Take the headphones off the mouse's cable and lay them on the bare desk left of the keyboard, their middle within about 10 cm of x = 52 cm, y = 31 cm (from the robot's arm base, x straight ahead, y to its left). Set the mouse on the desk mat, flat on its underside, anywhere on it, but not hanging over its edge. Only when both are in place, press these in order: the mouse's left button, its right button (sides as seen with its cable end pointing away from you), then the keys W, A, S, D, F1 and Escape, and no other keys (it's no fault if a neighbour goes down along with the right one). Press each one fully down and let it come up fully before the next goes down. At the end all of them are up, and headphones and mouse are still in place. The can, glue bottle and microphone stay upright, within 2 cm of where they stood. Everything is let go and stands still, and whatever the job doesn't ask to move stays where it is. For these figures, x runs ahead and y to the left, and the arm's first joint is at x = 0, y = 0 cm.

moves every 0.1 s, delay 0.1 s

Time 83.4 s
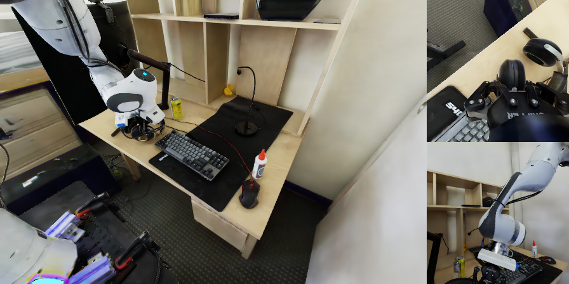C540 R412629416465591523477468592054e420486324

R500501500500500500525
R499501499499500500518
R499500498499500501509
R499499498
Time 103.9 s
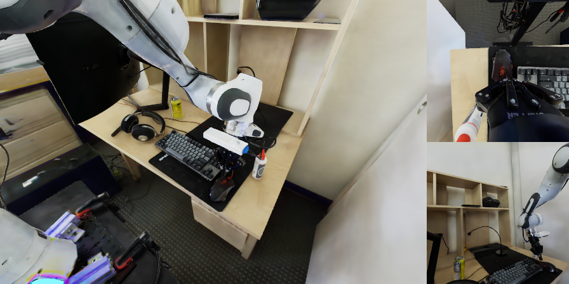C540 R510628352479594473420500561000e443495315

R499499499
R499499499
R499499499
R498499499
R498499500
R498499500
R498499499
R499499499
R499499499
R499499499
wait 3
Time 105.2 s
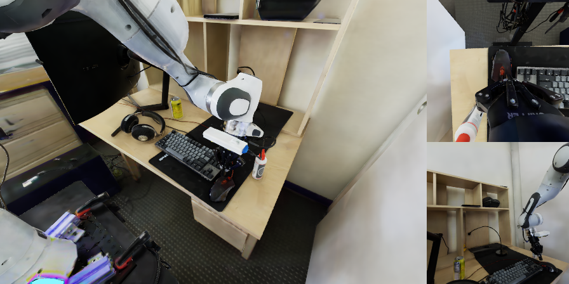C540 R510628352479594473420500561000e443494315

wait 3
R500504500
R500507500
R500507501
R501506501
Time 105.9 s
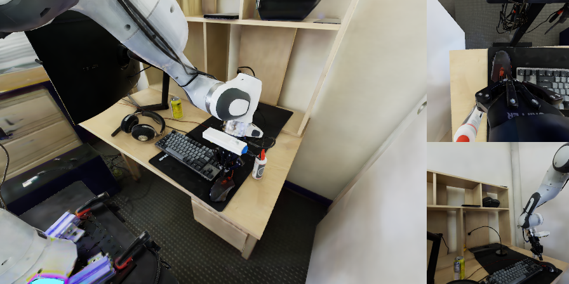C540 R509628351479594472420500561000e443494315

R502508502
R502511502
R502512502
R503513503
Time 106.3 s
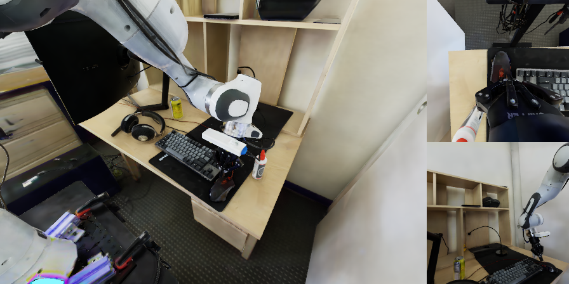C540 R508629351478594472420500561000e443494315

R503515503
R504515503
R504515503
R504513503
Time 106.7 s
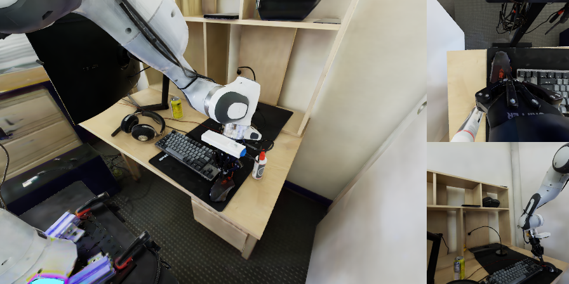C540 R508631351478594472420500560000e443495315

R504511504
R505509504
R505508504
R505508504
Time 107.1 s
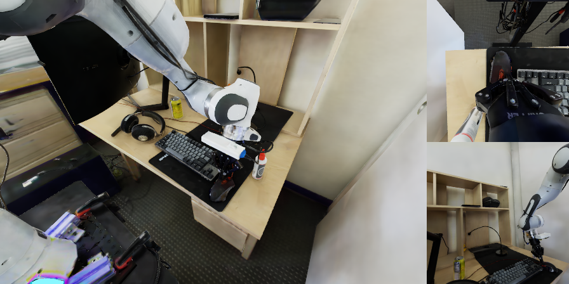C540 R508631351478594472420499560000e444495316

R505508504
R504508503
R503506503
R503505502
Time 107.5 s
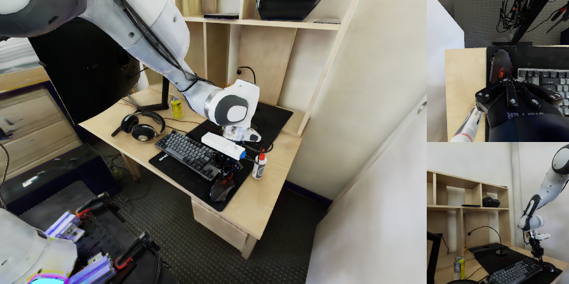C540 R508632351479594473420500560000e444496316

R503504502
R502504501
R501504500
R500503499
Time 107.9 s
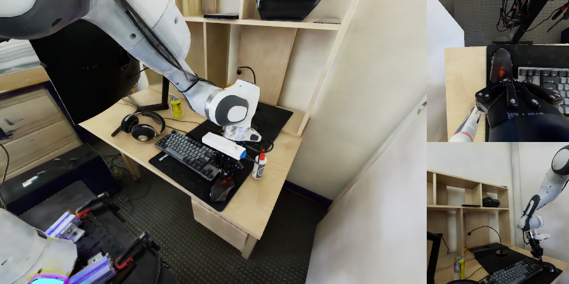C540 R509633352480594473420500560000e444496316

R500503499
R500494499
R501486500
R501480499
R500475499
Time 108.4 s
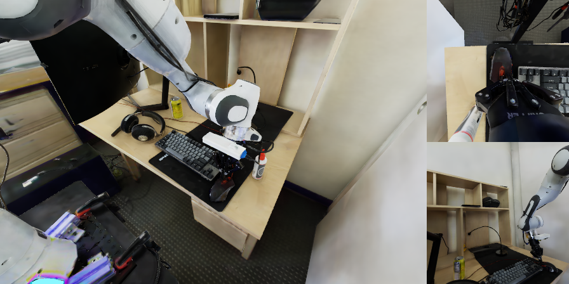C540 R510632353480594473420500560000e444496316

R506476492
R512478485
R517481480
R519484477
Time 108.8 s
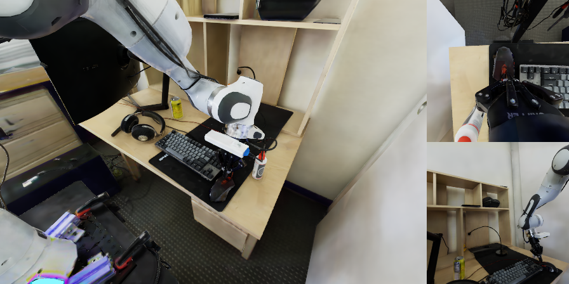C540 R513630351480594474421501562000e445496315

R515486482499498502500
R508494488499497502500
R503500494499497502500
R500504497499496502500
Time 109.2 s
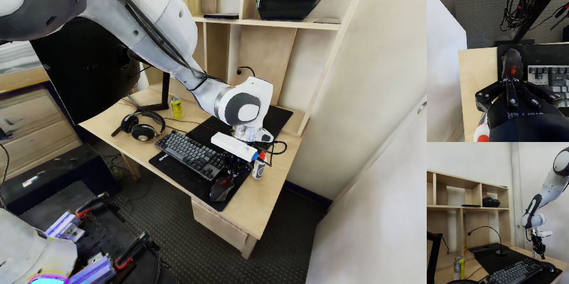C540 R517629347480594474422501563000e446497314

R500502498499496502500
R501498499499496501500
R502494500500496501500
R503492500500497500500
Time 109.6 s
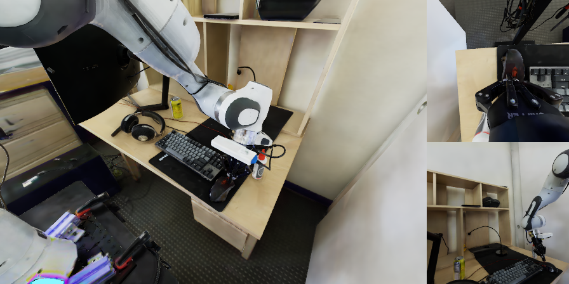C540 R516632346479594473422500563000e447498314

R502491500500497500500
R502492500500497500500
R500495499500497501500
R498499498
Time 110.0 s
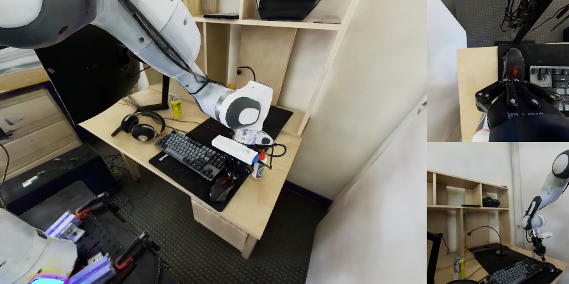C540 R517631347480594473421500561000e447498314

R497501498
R497503497
R496506497
R496507497
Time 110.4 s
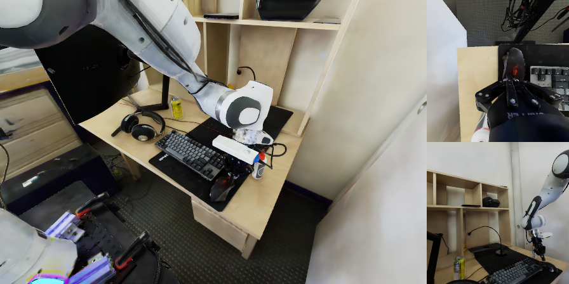C540 R517632347480594473420500561000e447498315

R497508498
R498506498
R498504499
R498504499
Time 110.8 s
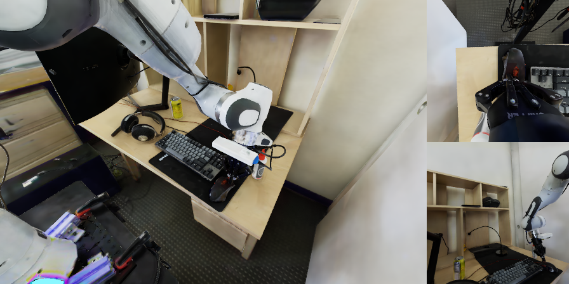C540 R517633346479594473420500560000e447498315

R498504499
R498504499
R498504499
R498504499
R498504499
R498504499
R499495499
R500486500
R500473500
R499459501
R489453510
R478452518
R471457523
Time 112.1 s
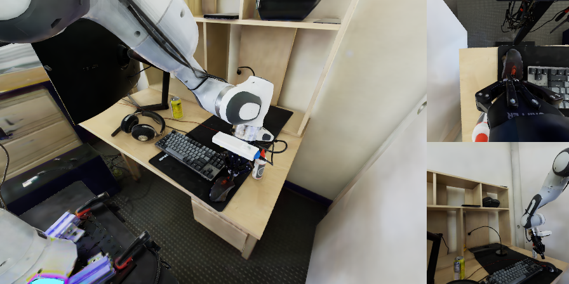C540 R516626349480594473420500559000e445496314

R462468528
R457477529499503500500
R454483529499504501500
R464486519499505501500
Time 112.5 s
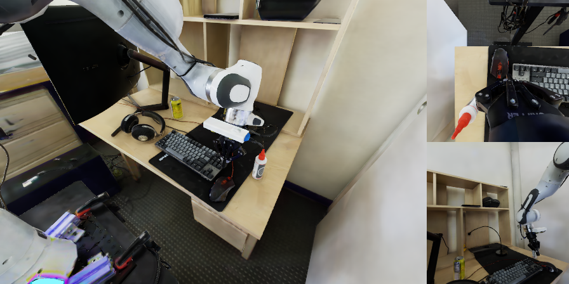C540 R508620359481594472418501557000e440492316

R465486519499505501500
R464486521500505501500
R460485526500505501500
R465485520500505501500
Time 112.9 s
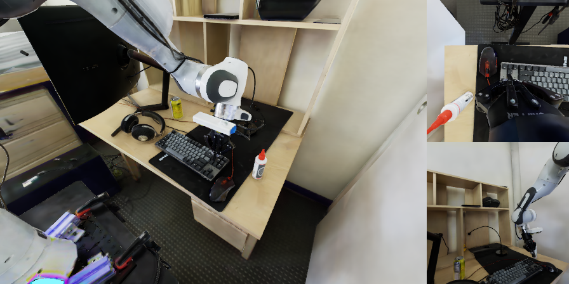C540 R500621366481594471418501557000e437491318

R463486523500505501500
R462487524501505501500
R458488527501506502500
R465487521501505502500
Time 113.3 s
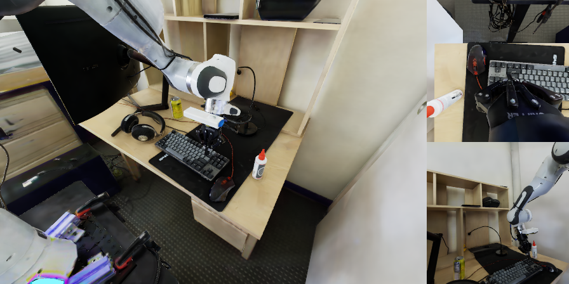C540 R491620374482594471418501557000e435491320

R465489522501505501500
R464490524500505501500
R460492528500506501500
R466492522501506501500
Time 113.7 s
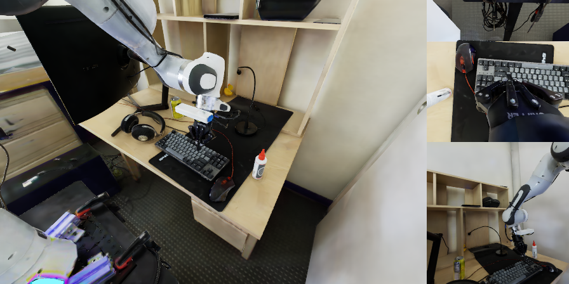C540 R483621381482594471418502557000e432491322

R466495523501505501500
R466497525501505502500
R463500529501506502500
R470500524501506501500
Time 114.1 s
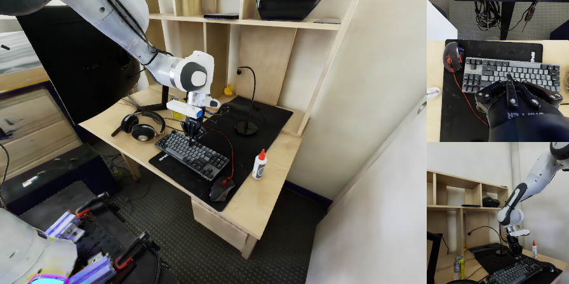C540 R474621388481594471418501557000e430491325

R470502527501505501500
R470503531501505501500
R467504536501506501500
R474502530501506501500
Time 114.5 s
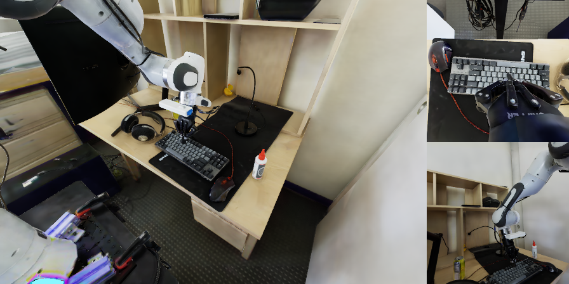C540 R465624394481594471418501557000e428492327

R476502530501505501500
R478501528501505501500
R480501528501505501500
R481500527501506501500
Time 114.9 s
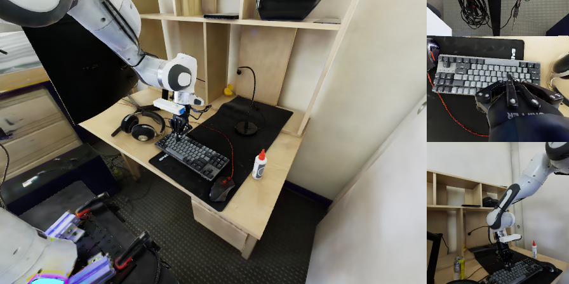C540 R459626400482594471418502557000e427494330

R483499524501506501500
R486498520501506502500
R488497518501505502500
R490496516501505502500
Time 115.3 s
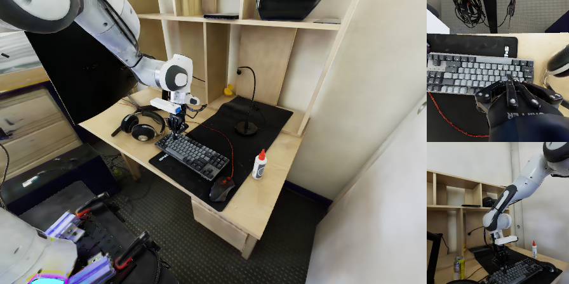C540 R454628405482594471418502558000e426497333

R490496516501505501500
R489495515501505501500
R488495516501505501500
R490495514501505501500
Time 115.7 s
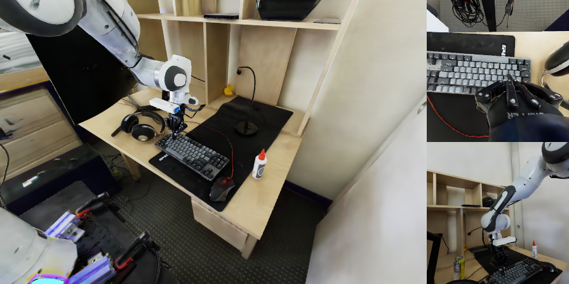C540 R452628407482594471418502558000e426497334

R492494512501505501500
R495494510501505502500
R496493509501505502500
R496493509501506502500
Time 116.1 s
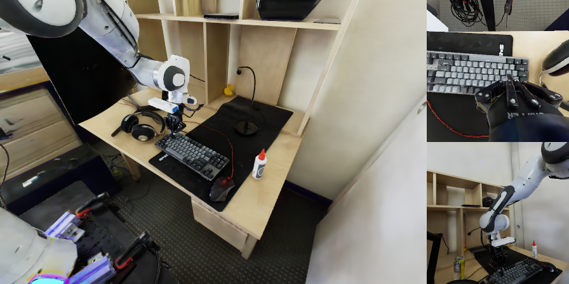C540 R451629408482594471418502558000e425498335

R496493508501505502500
R497494507500504501500
R498495503499503501500
R498497500
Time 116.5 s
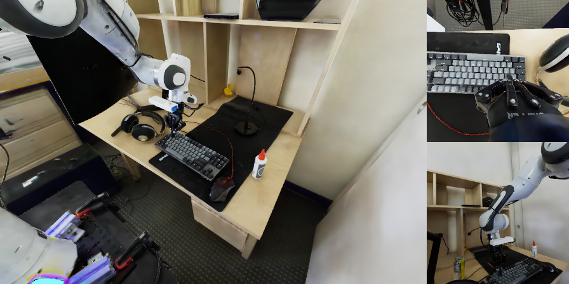C540 R451627410480594473421500561000e425498335

R498499499
hold
hold
hold
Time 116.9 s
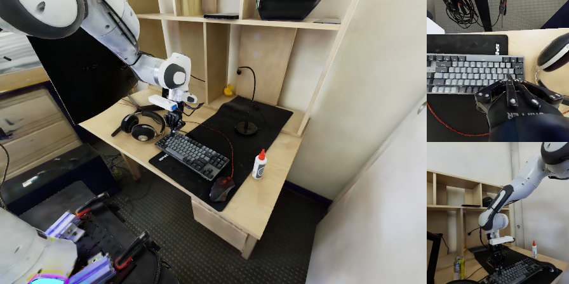C540 R450627410479594472421500562000e425498335

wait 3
R499502499
R497506499
R497506499
R498505499
R499504499
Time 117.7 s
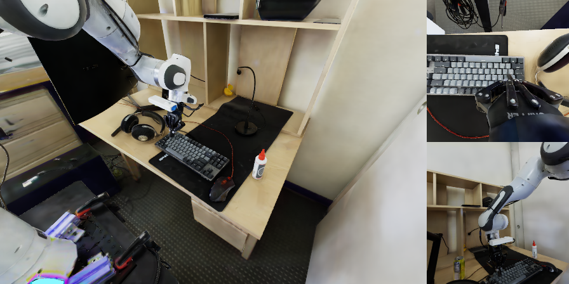C540 R449628409478593472421500561000e426499336

R500502500
R500505500
R500507500
R500508500
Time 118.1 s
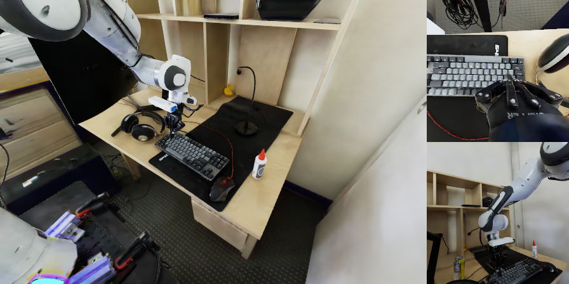C540 R449629409478593472421500562000e426499336

R500509500
R501510500
R501510500
R501509500
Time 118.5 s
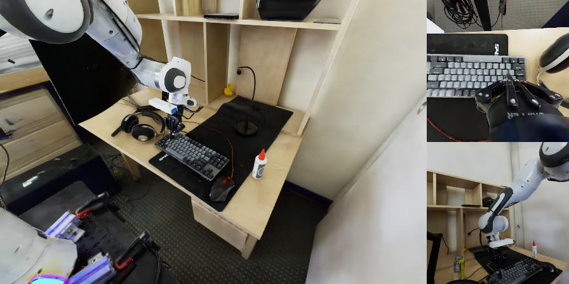C540 R449631409478593472421500562000e426500336

R501507500
R501505500
R501505500
R501504500
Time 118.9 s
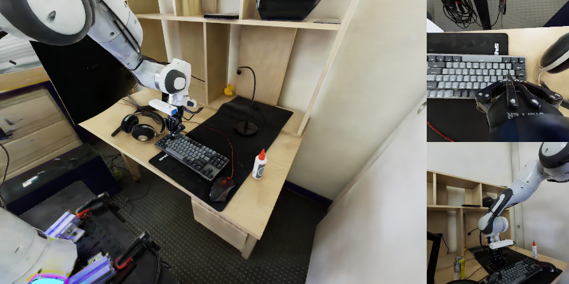C540 R449632409478593472421500562000e426500337

R501504500
R501504500
R501504500
R501504500
R501495500
R501486500
R501480500
R501475499
R490477496
R480482492
R475487488
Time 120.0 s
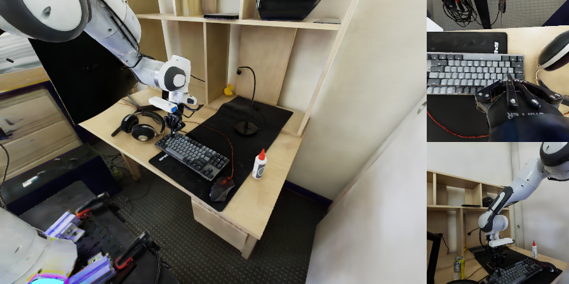C540 R449629411479594473421500562000e425499336

R480495488
R488501489
R494503491
R497500492
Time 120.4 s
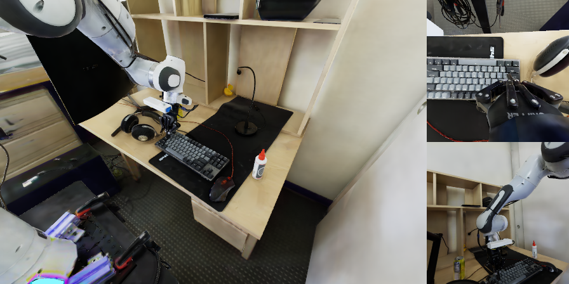C540 R444630409479594472421501561000e424498336

R499497494
R499495495
R500495495
R500495495
R500495495
R499498495
R499501495
R499501496
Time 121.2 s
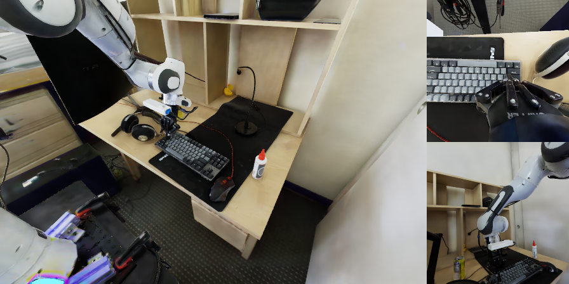C540 R444631408479594472421501561000e424498336

R499503497
R499504497
R499506497
R499507497
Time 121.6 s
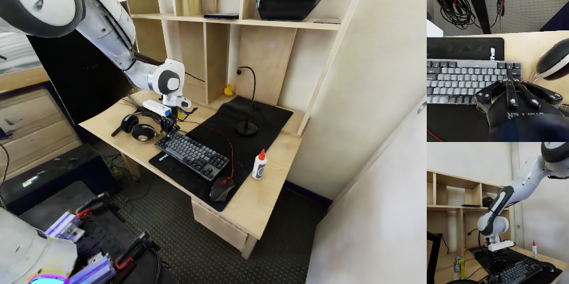C540 R444632408479594472421501561000e424498336

R499506498
R499504499
R499504499
R499504499
R499504499
R499504499
R499504499
R499504499
R499495500
R500486502
R500480502
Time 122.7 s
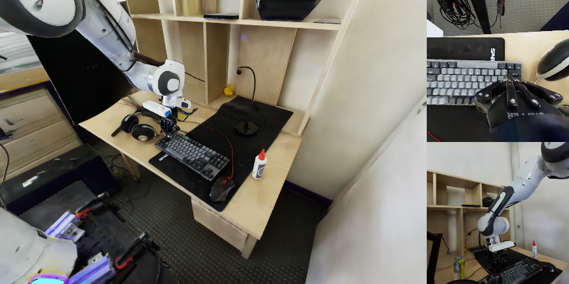C540 R444632408480594472421501561000e424497335

R500475501
R506479493
R511484487
R511490485
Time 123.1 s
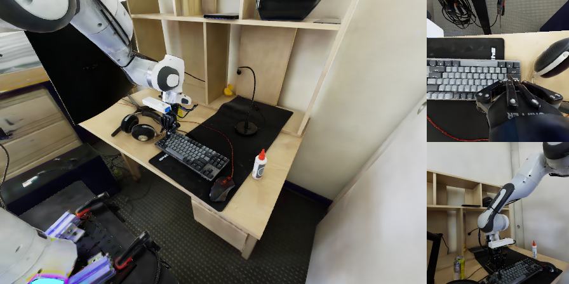C540 R445628408480594473421501562000e423496334

R507500487
R502506490499498502500
R499508493499497502500
R498506497500497502500
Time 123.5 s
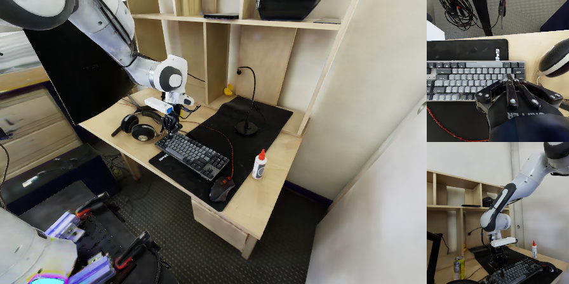C540 R448628405480594473423502563000e424495333

R500505499501497502500
R501503501501497501500
R501502501501497501500
R501502501501497501500
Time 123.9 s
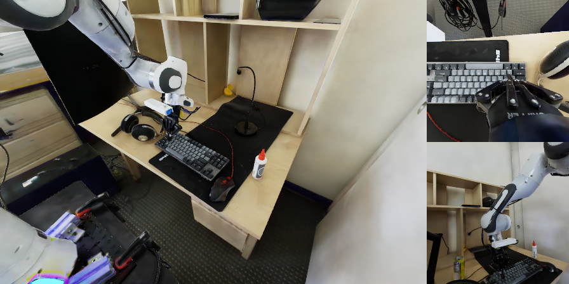C540 R447629405480594472423502563000e424495333

R501502501501497502500
R500505500501497501500
R500508500
R500508499
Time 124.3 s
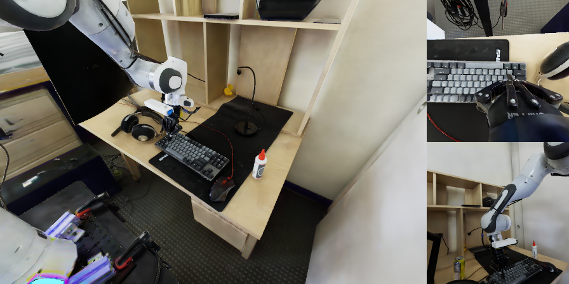C540 R447630405480594473421501562000e424496333

R500508499
R500508499
R500508499
R500508499
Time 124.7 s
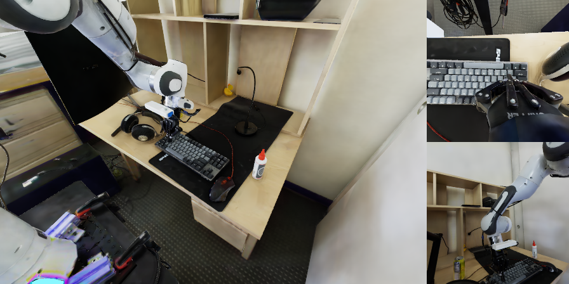C540 R447632405480594473421501561000e425496334

R500506499
R500505499
R500504499
R500504499
R500504499
R500504499
R500504499
R500504499
R501495500
R501486502
R501480502
R501474501
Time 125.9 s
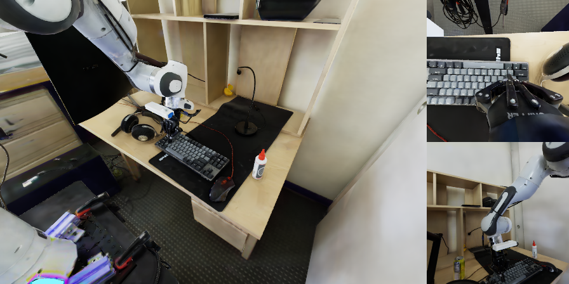C540 R447632405480594473421500561000e425496334

R508476495
R513480488
R513484486
R509494487
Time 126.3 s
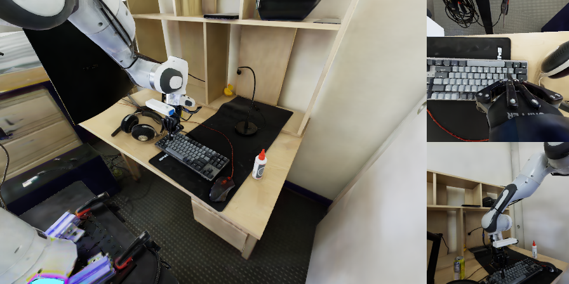C540 R451629404480595474421500561000e425495332

R503500490
R498503493
R497501497
R498500499
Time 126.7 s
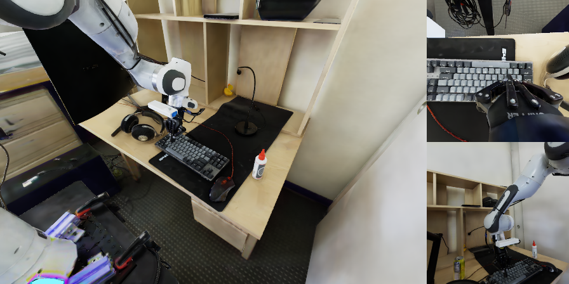C540 R451630402479594473421500561000e426495332

R499498501
R499497501
R499496501
R499496501
R499499501
R499502501
R499503500
R499506500
R499508500
